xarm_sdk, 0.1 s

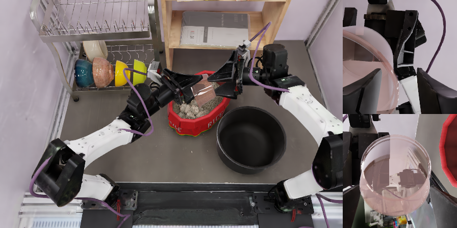R 315 -54 276, 21 95 -22, 8 -24 -97, 85. L 298 -8 317, 62 -78 11, -2 13 99, 40. Camera -160 36 950, 48 5 -88, 3 -100 -4
right.set_servo_cartesian([314.6, -53.9, 276.5, -102.6, -7.6, -10.8])
right.set_gripper_position(850)
left.set_servo_cartesian([297.9, -7.9, 316.6, 83.6, 3.6, 38.0])
left.set_gripper_position(401)

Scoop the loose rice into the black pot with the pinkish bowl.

right.set_gripper_position(600)
left.set_servo_cartesian([300.7, -8.3, 312.9, 83.8, 2.8, 38.6])
